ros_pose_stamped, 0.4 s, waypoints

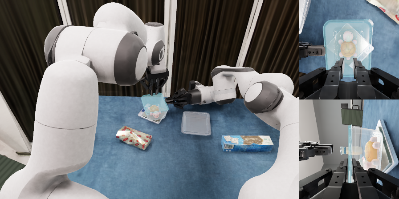R 649 0 86, -26 96 0, 0 0 -100, 7. L 643 75 149, 0 0 -100, -26 96 0, 17. Camera -201 48 824, 76 4 -65, 5 -100 -1
right_pose: {position: {x: 0.6493, y: -0.0004, z: 0.0856}, orientation: {x: -0.702, y: -0.094, z: 0.094, w: 0.700}}
right_gripper: {position: 0.0073}
left_pose: {position: {x: 0.6425, y: 0.0747, z: 0.1488}, orientation: {x: 0.132, y: -0.991, z: 0.001, w: 0.001}}
left_gripper: {position: 0.0171}

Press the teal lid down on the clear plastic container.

right_pose: {position: {x: 0.6499, y: -0.0011, z: 0.0854}, orientation: {x: -0.702, y: -0.092, z: 0.093, w: 0.700}}
right_gripper: {position: 0.0000}
left_pose: {position: {x: 0.6303, y: 0.0708, z: 0.0970}, orientation: {x: 0.135, y: -0.991, z: -0.002, w: -0.002}}
left_gripper: {position: 0.0000}
